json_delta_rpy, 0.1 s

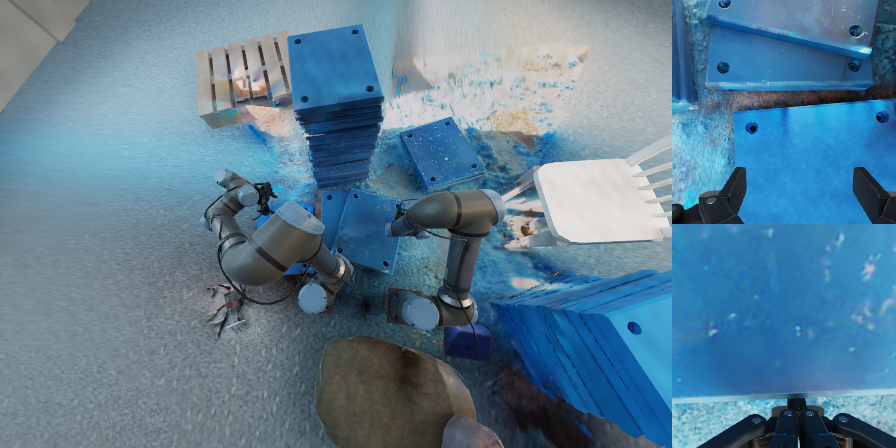R 488 -262 80, 0 -1 -100, 98 -20 0, 1. L 426 501 395, 3 -34 -94, -100 -9 0, 88. Camera 75 74 1317, 29 9 -95, 12 -99 -6

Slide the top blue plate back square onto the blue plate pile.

{"right": {"position": {"x": 0.4, "y": 1.1, "z": 0.9}, "rotation": {"roll": -0.3, "pitch": 0.2, "yaw": 0.1}, "grip": 0.00}}
